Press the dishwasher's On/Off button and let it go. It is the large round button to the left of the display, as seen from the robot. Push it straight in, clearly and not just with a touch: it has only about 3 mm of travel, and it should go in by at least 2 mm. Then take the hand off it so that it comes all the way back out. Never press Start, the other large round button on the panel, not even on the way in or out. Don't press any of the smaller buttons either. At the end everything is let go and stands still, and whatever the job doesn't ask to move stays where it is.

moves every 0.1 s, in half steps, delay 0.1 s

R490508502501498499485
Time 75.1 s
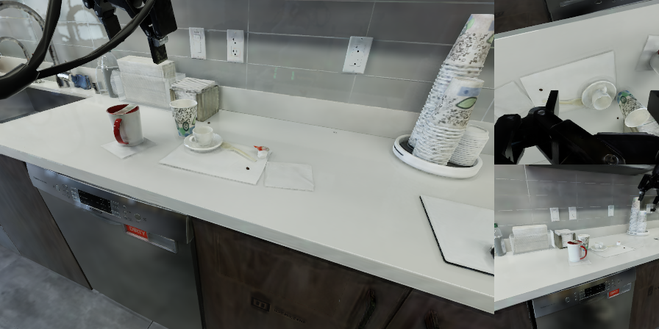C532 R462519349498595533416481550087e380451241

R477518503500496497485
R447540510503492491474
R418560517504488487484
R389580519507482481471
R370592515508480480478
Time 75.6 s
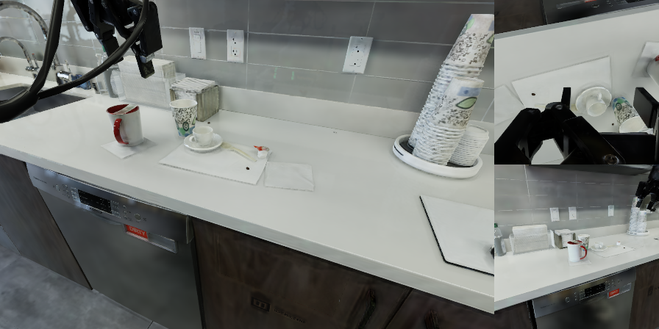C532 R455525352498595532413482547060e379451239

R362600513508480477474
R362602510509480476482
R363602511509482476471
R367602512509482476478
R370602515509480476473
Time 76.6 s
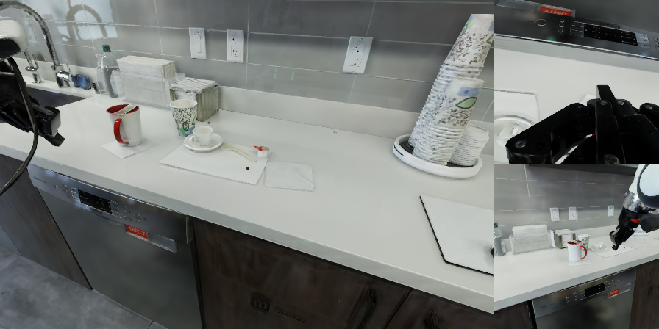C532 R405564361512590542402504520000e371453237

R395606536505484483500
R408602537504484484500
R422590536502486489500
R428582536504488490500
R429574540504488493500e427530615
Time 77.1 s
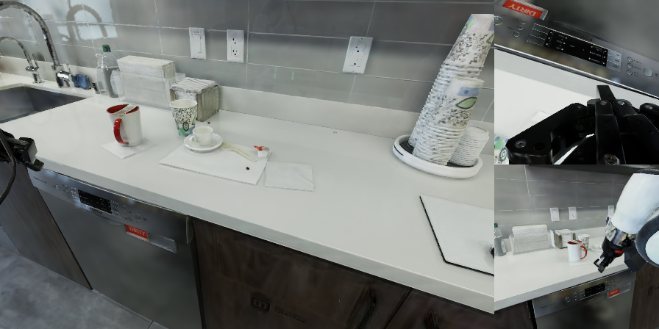C532 R385583365519587546402516509000e361453258

R423572543505488491500e417540606
R421574543505488491500e410550599
R419576542505486491500e399562589
R423578540505486489500e388572578
R430580539504488484500
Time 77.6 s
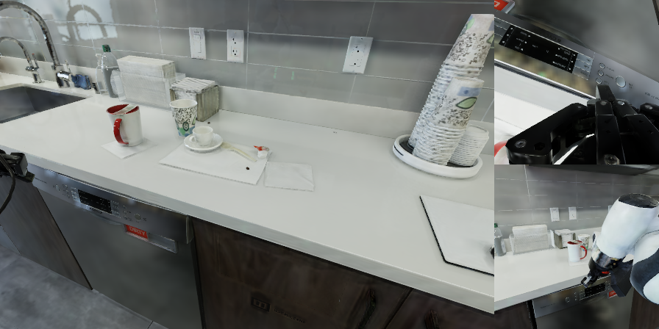C532 R372594370517585549402519502000e349458271

R442578536504490481500
R449572537507490481500
R461558535507492484500
R475546532507494487500
R492528529505498491500
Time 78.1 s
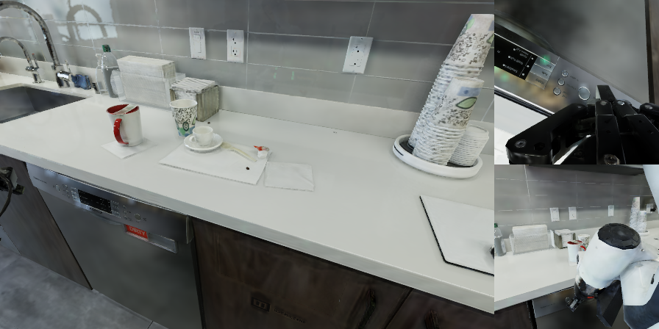C532 R359606373519584551403525494000e333469278

R501516525505500494500
R505508521
R503504517
R502504516
R502504516
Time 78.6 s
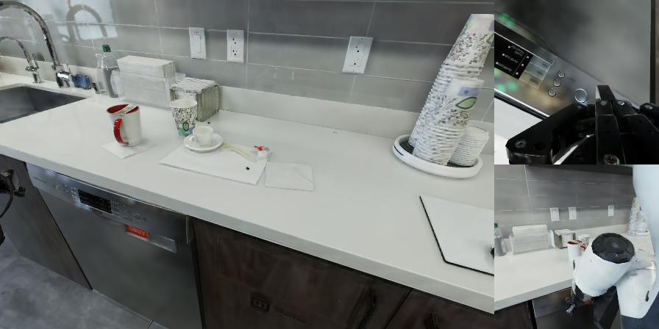C532 R358608375522582552404529494000e328474279

R502504513
R502504510
R500502506
hold
hold
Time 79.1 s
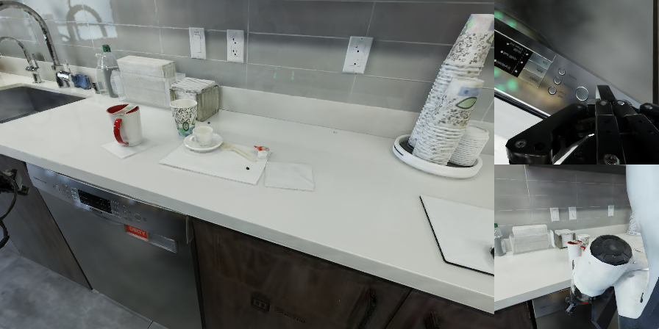C532 R359609376522582553404529495000e327475281

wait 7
R502518507
R506538517
R511552532
R520560546
R518546542
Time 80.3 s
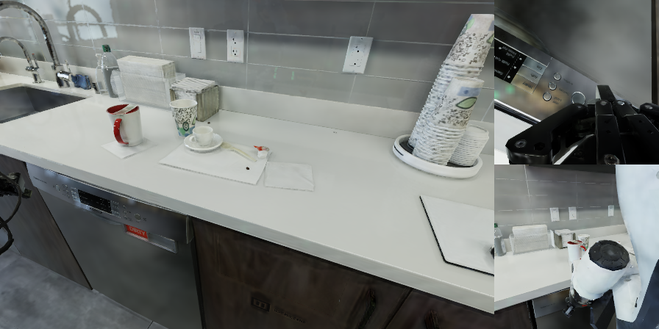C532 R359613378521582553404528495000e326478284

R518538545
R514528543
R511522544
R507518534
R507514531
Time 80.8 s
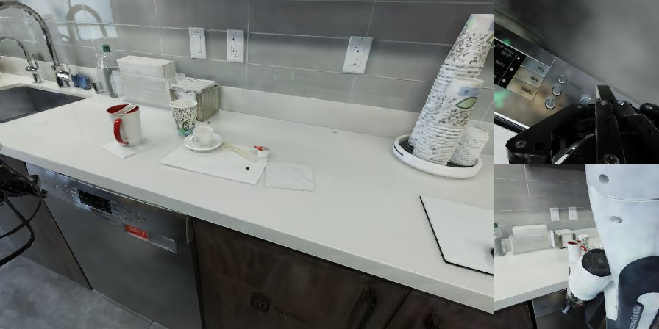C532 R362618385522581553404529496000e325484293

R506510525
R506508525
R506508525
R506508522
R506508522
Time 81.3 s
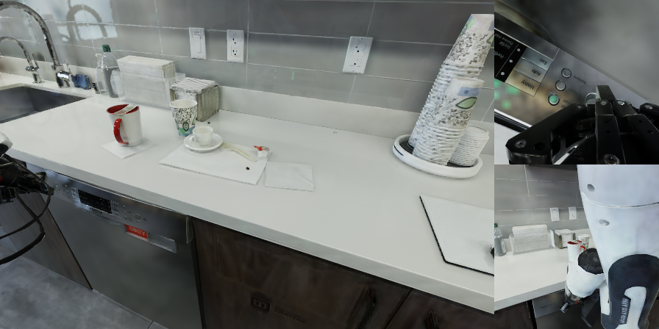C532 R364618389522581554404529496000e326486296

R506508520
R503506514
R502506510
R502506507
R500506506
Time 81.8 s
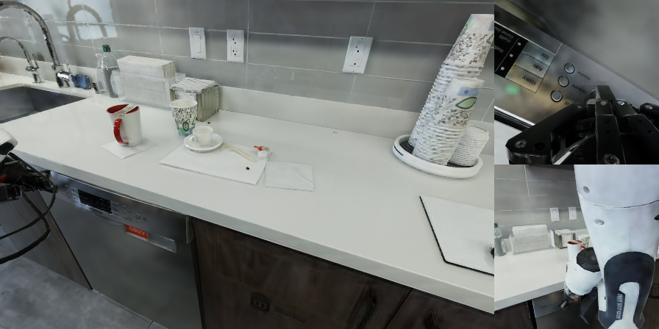C532 R364619391522581554404528497000e328486298

R500506506
R502506507
R503504506
R503502503
R503500503
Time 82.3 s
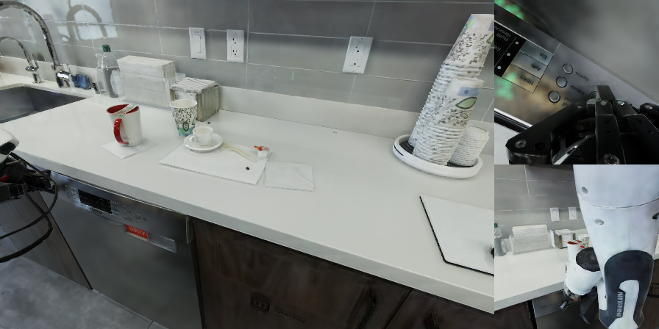C532 R364619391521582553404529494000e328486299

R504500504
R504500504
R504500504
R504500504
R504500504
R504500504
R504500504
R503500503
R494500480
R485500458
R474490431500500500517
R466480410500500500517
R465470401501500499514
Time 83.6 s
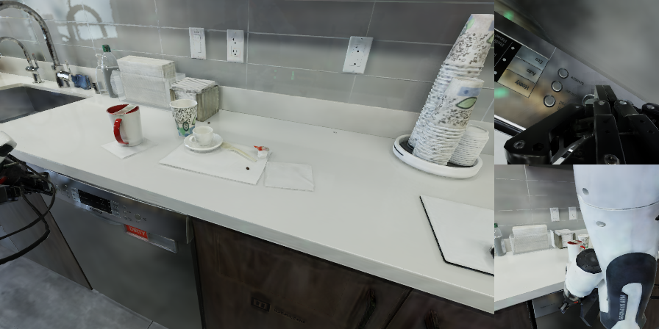C532 R362620389521582553404528494008e327486297

R473468417501500499505
R475440413501502501540
R477414407500502503540
R486422418499504504540
R488448423495504506540
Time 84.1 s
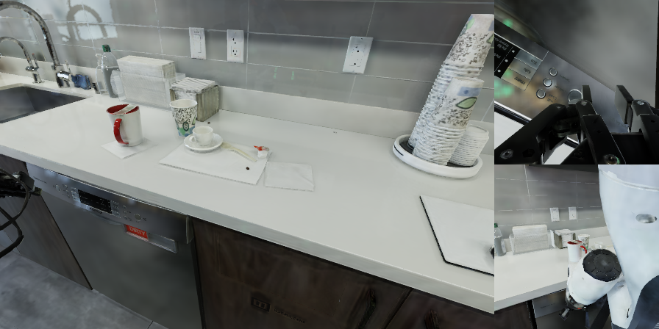C532 R357613381523580556405531494034e322483284

R497478434492502506540
R506490447492502503540
R509492459493500502532
R506494462494500500523
R500494465496498502515
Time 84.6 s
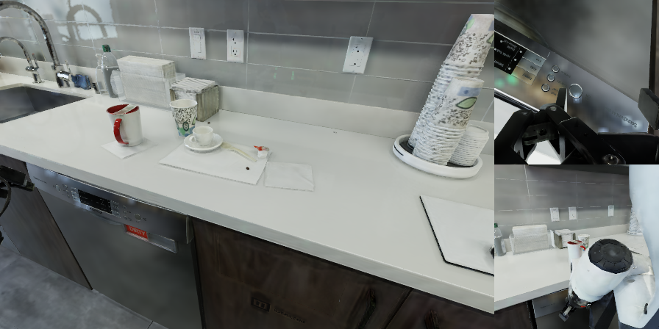C532 R356609376523581555405530496077e324477277

R496496472496498502506
R497498483
R498498496
R500498506
R500498508
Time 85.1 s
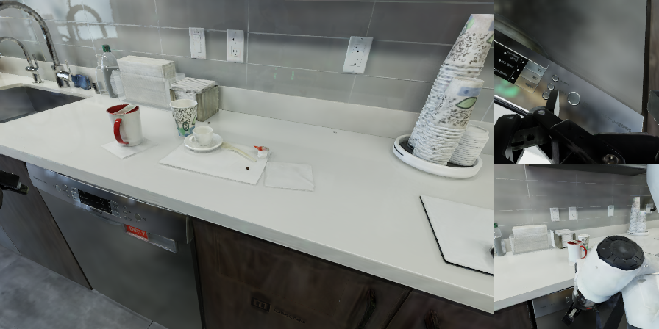C532 R356608371521582553404529494087e326474275

R502500507
R502500507
R502500507
R502502507
R502502507
R502502507
R502502507
R502502507
R502502504
R502502504
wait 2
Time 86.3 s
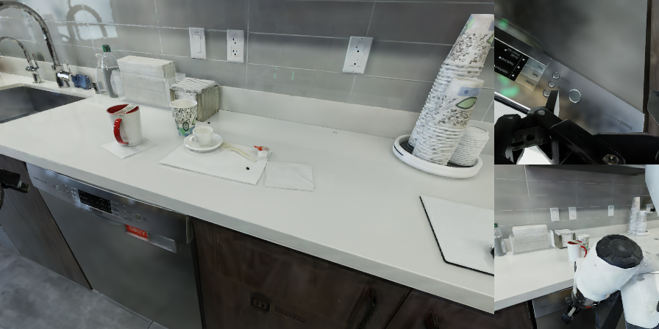C532 R356608372521582553404529494087e327474275

hold
hold
R499502499
R497502497
R497502497
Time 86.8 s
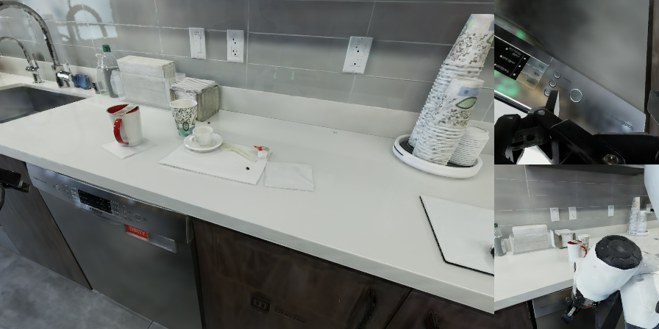C532 R357608372522582553405529494087e326474275

done
